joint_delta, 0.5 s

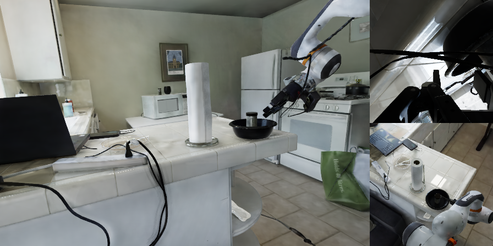R joints 9 9 -46 -128 73 115 -90, 545 -173 393, 57 59 -57, -31 80 52, 46. Camera 243 692 539, 65 -73 -19, -75 -66 -7

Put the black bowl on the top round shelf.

R497529513517538490484501
